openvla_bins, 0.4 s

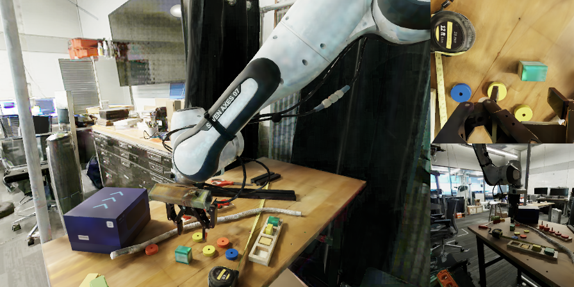R -63 251 625, 1 97 24, -95 -6 30, 63. Camera 471, -5 -97 -25

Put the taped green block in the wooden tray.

119 132 127 129 128 127 201
